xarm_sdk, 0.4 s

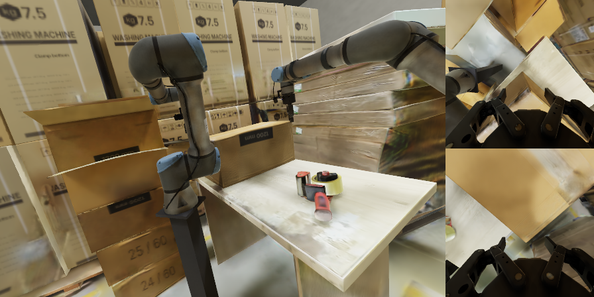R 608 3 247, -1 0 -100, 100 9 -1, 88. L 363 569 259, 0 0 -100, 100 9 0, 88. Camera -558 -22 370, 90 40 -19, 37 -91 -19
right.set_servo_cartesian([607.7, 3.5, 247.4, -179.6, 0.1, 95.1])
right.set_gripper_position(850)
left.set_servo_cartesian([363.4, 569.2, 258.7, 179.8, 0.2, 95.2])
left.set_gripper_position(850)

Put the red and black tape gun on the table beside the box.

right.set_servo_cartesian([596.7, -12.6, 268.6, -179.7, 0.0, 95.1])
left.set_servo_cartesian([362.3, 572.3, 286.1, 179.7, 0.2, 95.3])
